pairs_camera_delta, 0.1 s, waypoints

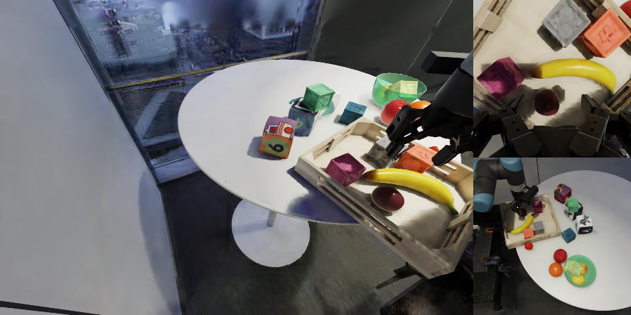R 340 -3 358, 1 69 73, 97 17 -18, 71. Camera 378, -1 -68 -73

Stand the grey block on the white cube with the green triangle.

position x=+35 y=-40 z=+44 rotation rx=-0.2 ry=-21.5 rz=-22.8 grip=-1
